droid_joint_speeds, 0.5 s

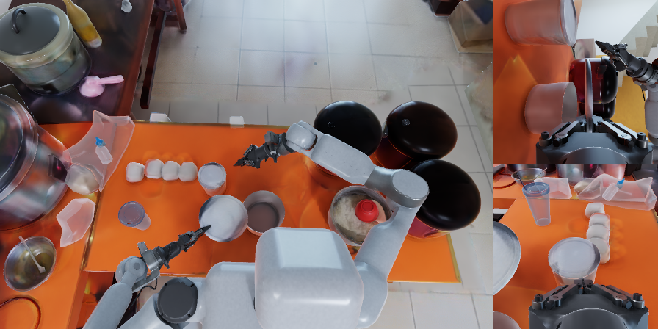R joints 27 55 -66 87 60 -24 -47, 481 111 193, -9 74 -67, 99 11 -1, 0. L joints 149 -41 -74 -130 -117 35 30, 234 195 201, 59 -78 -19, 11 -16 98, 10. Camera 4 50 1290, 40 1 -92, 3 -100 0

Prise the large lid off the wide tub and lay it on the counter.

[0.18, 0.48, -0.26, -0.28, 0.11, -0.20, 0.12, 1.00, 0.10, 0.29, 0.23, 0.48, 0.25, -0.24, 0.45, 1.00]
